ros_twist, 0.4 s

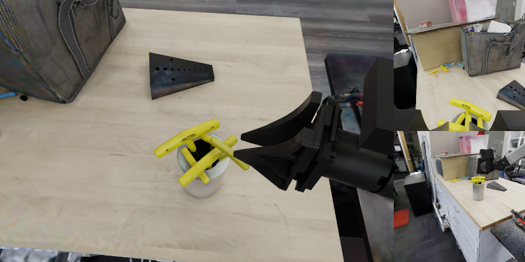R 422 141 269, 93 -35 -14, -36 -92 -14, 29. Camera 483 277 574, 3 -46 -89, -100 -7 1

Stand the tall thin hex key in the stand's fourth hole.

twist: {linear: {x: 0.021, y: 0.010, z: -0.018}, angular: {x: -0.03, y: -0.14, z: -0.09}}
gripper: {position: 0.028}
